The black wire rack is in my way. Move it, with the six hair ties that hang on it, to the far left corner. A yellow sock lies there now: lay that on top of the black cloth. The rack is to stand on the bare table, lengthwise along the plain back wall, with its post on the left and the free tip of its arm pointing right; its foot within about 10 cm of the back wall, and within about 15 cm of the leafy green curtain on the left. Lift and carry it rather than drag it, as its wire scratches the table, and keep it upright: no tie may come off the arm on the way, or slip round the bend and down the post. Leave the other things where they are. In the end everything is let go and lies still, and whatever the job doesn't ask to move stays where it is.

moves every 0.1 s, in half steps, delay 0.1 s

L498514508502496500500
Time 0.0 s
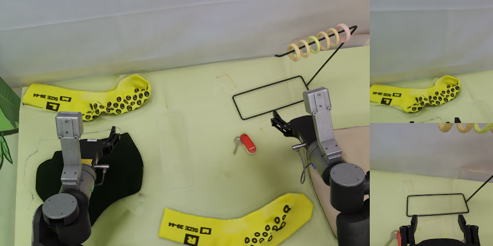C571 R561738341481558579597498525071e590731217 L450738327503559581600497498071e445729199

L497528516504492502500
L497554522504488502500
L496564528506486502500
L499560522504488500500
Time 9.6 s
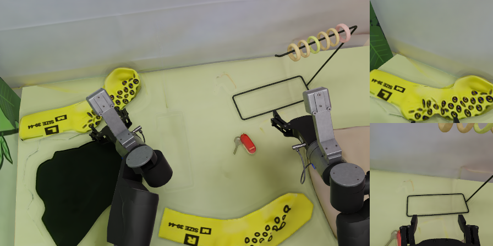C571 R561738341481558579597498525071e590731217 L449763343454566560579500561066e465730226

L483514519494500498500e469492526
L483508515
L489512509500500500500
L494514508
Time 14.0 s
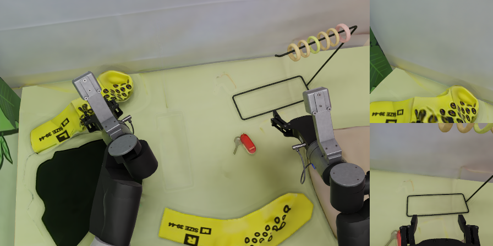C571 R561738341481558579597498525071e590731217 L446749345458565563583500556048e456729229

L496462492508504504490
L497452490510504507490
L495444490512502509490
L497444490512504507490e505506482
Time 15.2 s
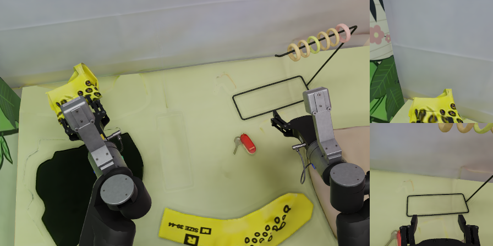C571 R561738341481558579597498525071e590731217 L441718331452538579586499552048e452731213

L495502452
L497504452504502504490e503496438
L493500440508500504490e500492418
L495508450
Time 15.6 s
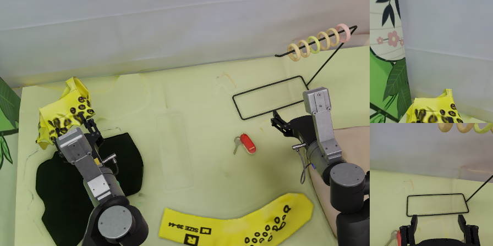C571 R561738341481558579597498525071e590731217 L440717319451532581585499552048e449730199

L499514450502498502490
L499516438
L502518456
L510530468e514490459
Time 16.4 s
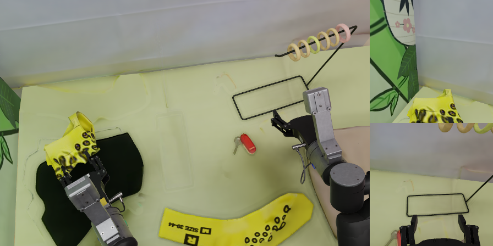C571 R561738341481558579597498525071e590731217 L444728304449534579584499554048e451725180

L531562484488498493490
L527560485488498493490e539500486
L525560487490498493490e537500488
L519560487488498493490
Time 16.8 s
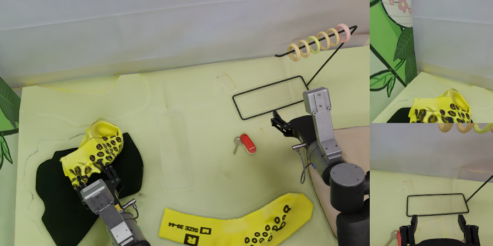C571 R561738341481558579597498525071e590731217 L449740302450541576583499556048e456725179

L515556489486500493490
L511552491488500491490
L506546492490500493490
L504532494492500496490
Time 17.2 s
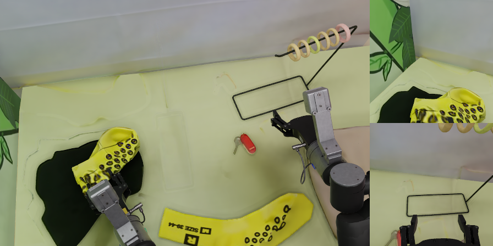C571 R561738341481558579597498525071e590731217 L452750300452550572583499556048e459725178

L504526496494500496490
L504526496494500496490
L502526496494500496490
L502520496
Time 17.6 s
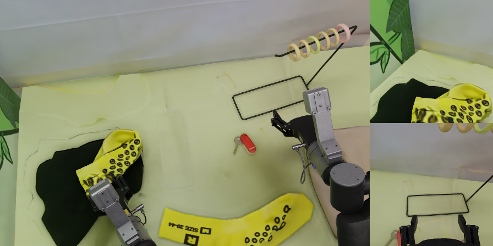C571 R561738341481558579597498525071e590731217 L452755300453553570583499556048e460725178

L502516496496500498490
L502516496e490502505
L502518498496500498490e490502505
L502516498494500498490
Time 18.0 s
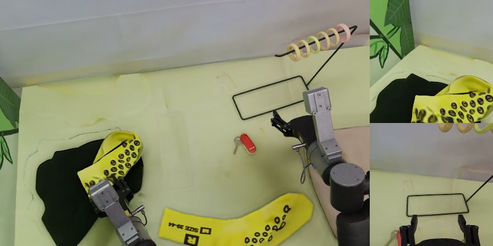C571 R561738341481558579597498525071e590731217 L453757299454555569583499556048e460725178

L502512498
L500506498
L500506498
L500504498
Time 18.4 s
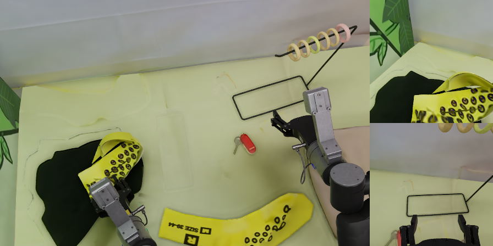C571 R561738341481558579597498525071e590731217 L453758299454557568583499556048e460726179

L500504498
L500504498
L500504498
hold
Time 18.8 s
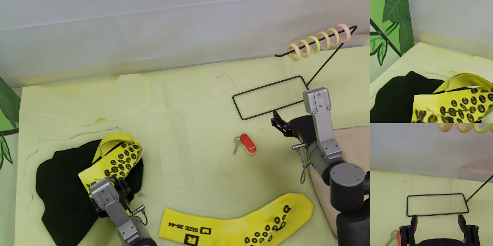C571 R561738341481558579597498525071e590731217 L453759299454557568583499556047e460726179

hold
hold
hold
hold
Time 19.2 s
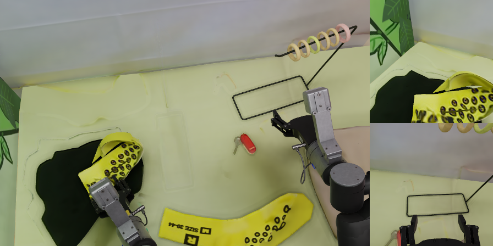C571 R561738341481558579597498525071e590731217 L453759299454557568583499556047e460726179

hold
hold
hold
hold
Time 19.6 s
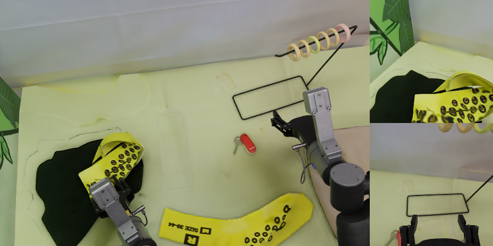C571 R561738341481558579597498525071e590731217 L453759299454557568583499556047e460726179

hold
hold
hold
hold
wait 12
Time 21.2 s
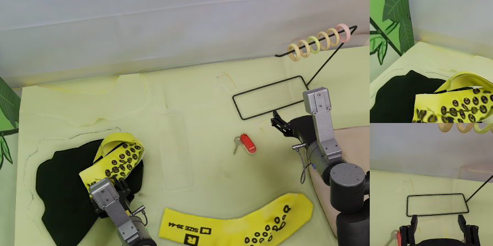C571 R561738341481558579597498525071e590731217 L453759299454557568583499556047e459725178

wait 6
L492490498502502502490
L484480495
L470470490506502504490
L463466486506502504490
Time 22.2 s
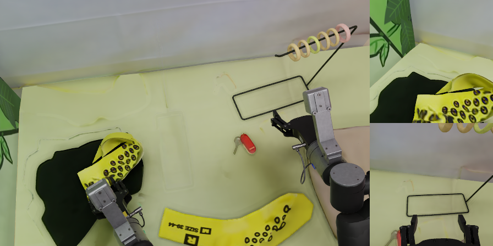C571 R561738341481558579597498525071e590731217 L450756298454556570583499555046e457724176

L457482482502504502490
L459494482
L469498486
L478504491498500500490
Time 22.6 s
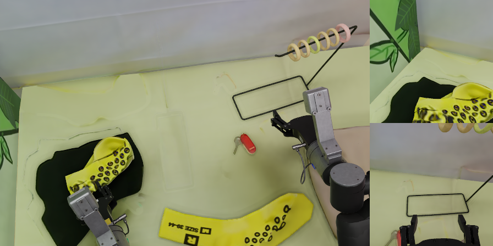C571 R561738341481558579597498525071e590731217 L443754294455555570584500554046e452721172

L482508493
L480508493498502500490
L484508493
L488504495
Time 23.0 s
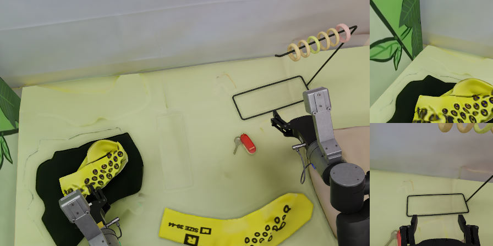C571 R561738341481558579597498525071e590731217 L439756293456556570585500553046e450719170

L490504497
L490506495498500500490
L488510495
L490508495498502498490
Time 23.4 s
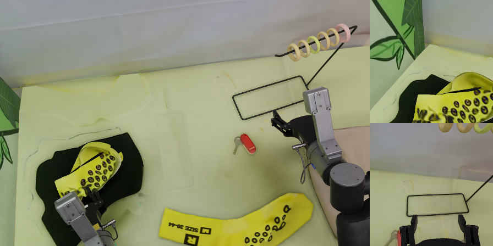C571 R561738341481558579597498525071e590731217 L438758292456557570585500553046e449718169

L494504498
L496500500
L498500500
hold
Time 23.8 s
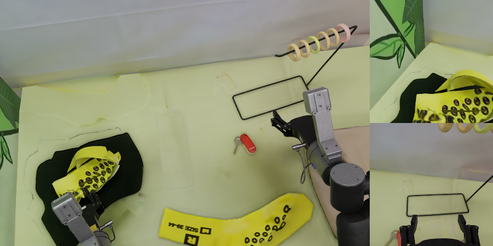C571 R561738341481558579597498525071e590731217 L437758292457558570585499553046e448718168

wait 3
L500498500500500502520
L500498500500500500520
L502490502504502502517
L504482506508504504505
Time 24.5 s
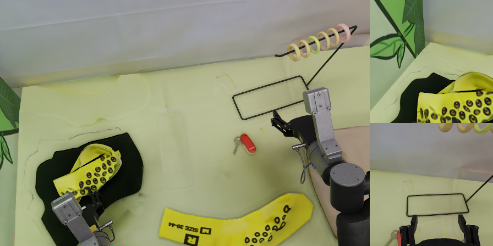C571 R561738341481558579597498525071e590731217 L437758292457557570585500552064e447717168

L509468511514510507500
L513458515518514509500
L515448515519516511500
L517442517523518511500
